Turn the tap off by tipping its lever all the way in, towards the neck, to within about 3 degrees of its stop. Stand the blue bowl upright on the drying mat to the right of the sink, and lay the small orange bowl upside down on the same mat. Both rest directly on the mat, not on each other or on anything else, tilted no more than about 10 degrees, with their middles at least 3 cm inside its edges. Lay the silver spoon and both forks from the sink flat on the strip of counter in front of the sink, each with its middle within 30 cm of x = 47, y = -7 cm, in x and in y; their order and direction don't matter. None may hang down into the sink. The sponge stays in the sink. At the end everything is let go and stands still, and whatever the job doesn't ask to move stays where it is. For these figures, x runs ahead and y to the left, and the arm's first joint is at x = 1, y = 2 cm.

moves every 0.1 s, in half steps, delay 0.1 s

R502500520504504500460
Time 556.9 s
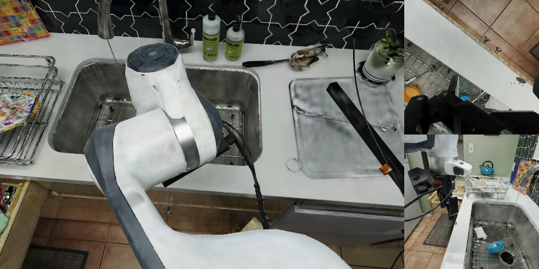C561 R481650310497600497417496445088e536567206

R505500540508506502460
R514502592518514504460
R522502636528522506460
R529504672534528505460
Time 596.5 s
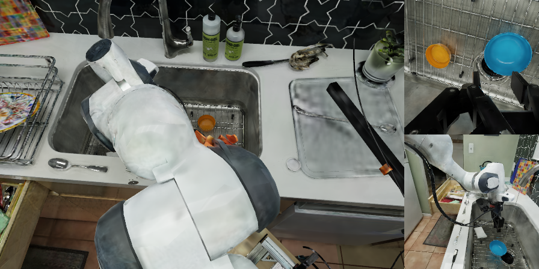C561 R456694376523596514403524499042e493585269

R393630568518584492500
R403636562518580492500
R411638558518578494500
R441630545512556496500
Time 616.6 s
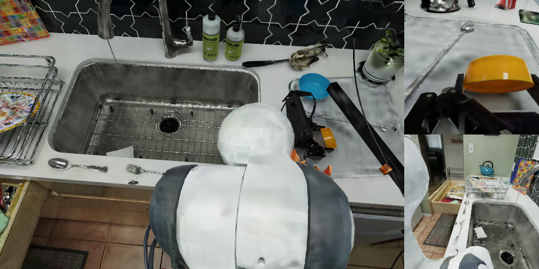C561 R600684346595531508509496401077e512576266

R490558526506502518490
R496556522506504518490
R502548520506504516490
R506540520506506516490
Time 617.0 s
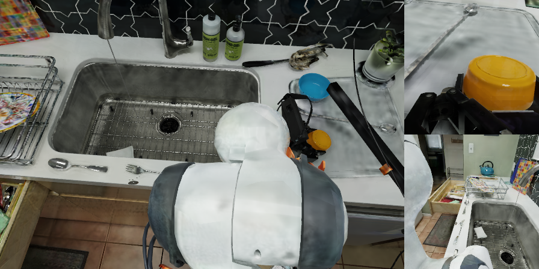C561 R597690347593536508510497401077e511577267

R504544520506504516490
R504546520504504516490
R504546520504502514490
R504544520502502514490
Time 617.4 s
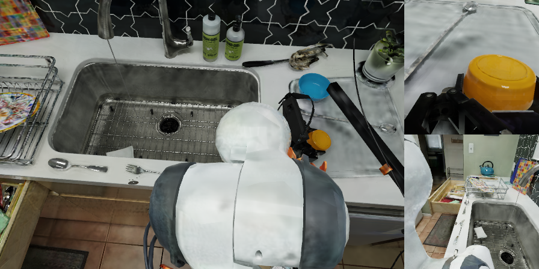C561 R597690347592538508509498400076e512577267

R504544520502502514490
R504544520502502514490
R504544518502502512490
R504544518502502512490
R504544518502502512490
R504544518502502512490
R502526514500500506490
R500506508500500502490
R500506508500500502514
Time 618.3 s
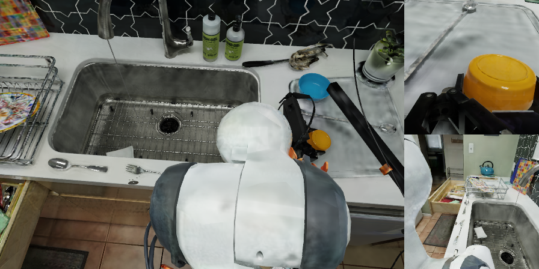C561 R597690347592538508509499400076e512577267

R500506508500500502512
R500504508500500502512
R500504512500500502506
R498502516
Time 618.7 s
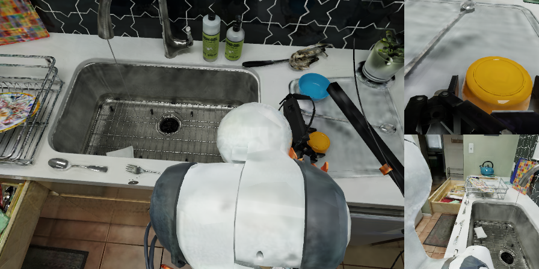C561 R597690346592538507509498400088e512577266

R498502516
R494492514
R490484514
R478460512
R468438511
R448400509504502514500
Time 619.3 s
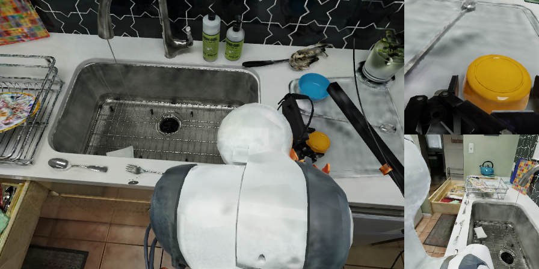C561 R594690346591540508511496401088e513575263

R438364505504504522500
R430338501505506534500
R428326495505508544500
R444348491507508540500
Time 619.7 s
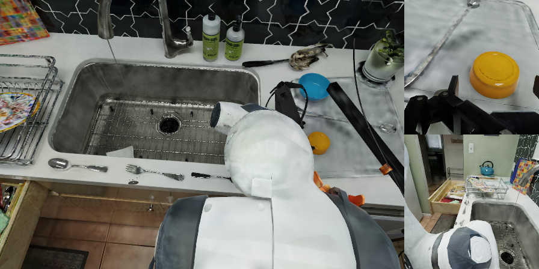C561 R581676347584553507511496401088e518569250

R462374489507508532500
R488414490506508518500
R504444492504508506500
R512462496502510500500
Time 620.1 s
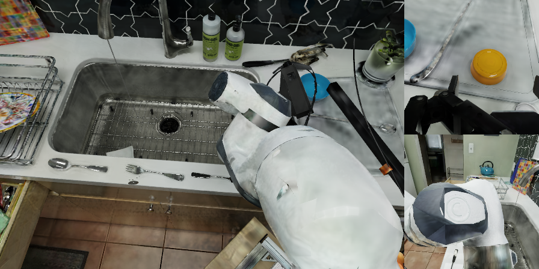C561 R575665346575565509513499401088e526565236

R516466502502510498500
R518464506504510496500
R520460508504510496500
R518462510504508496500
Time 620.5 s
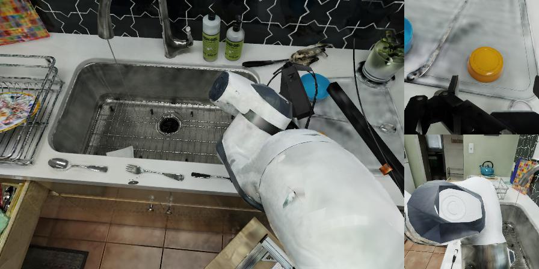C561 R575664345576565507511498401088e527565234

R512470510504506498500
R508482508
R504494502
hold
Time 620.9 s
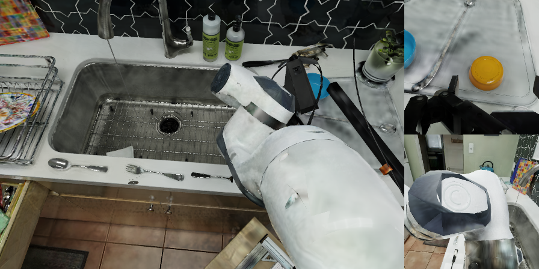C561 R576660346576564506508500400088e527565234

R502504498
R500504498
R500504498
R500504500
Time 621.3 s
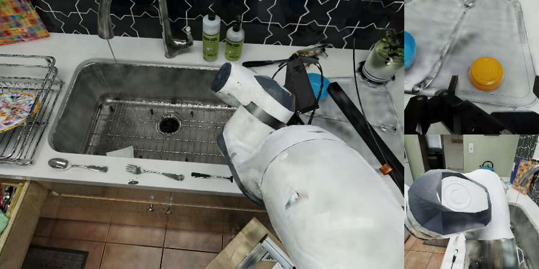C561 R577660346576564506508500400088e527565234

R500504500
R500504500
R500504500
R500504500
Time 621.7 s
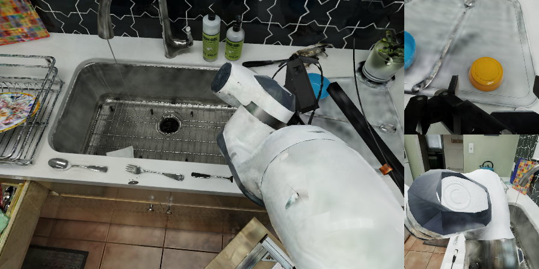C561 R577660346576564506509499400088e527565234

R500504500
hold
hold
hold
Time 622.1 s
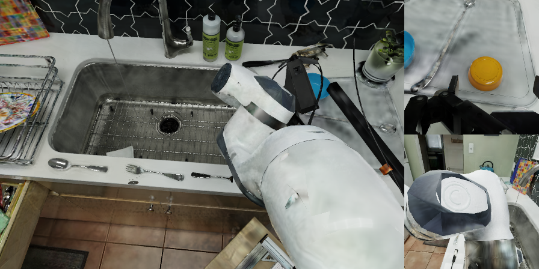C561 R577660346576564506509499400088e527565234

hold
hold
hold
hold
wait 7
done
